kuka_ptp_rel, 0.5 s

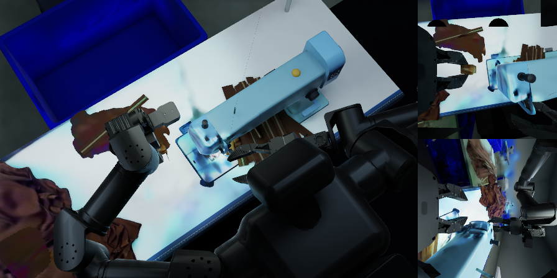R joints 24 -75 29 -147 -33 5 3, 235 -11 135, 33 87 -38, 93 -36 0, 54. L joints -69 49 -71 -123 -18 64 -98, 399 146 144, -2 -11 -99, -99 14 0, 31. Camera -49 268 1531, 27 -18 -95, -56 -83 0

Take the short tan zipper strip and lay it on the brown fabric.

R: PTP_REL {A1 8.28, A2 -29.12, A3 6.60, A4 6.15, A5 -2.78, A6 -30.10, A7 -16.98}
R: GRIP(54.5)
L: PTP_REL {A1 -6.08, A2 -19.18, A3 -4.51, A4 30.40, A5 5.41, A6 1.86, A7 8.67}
L: GRIP(20.1)
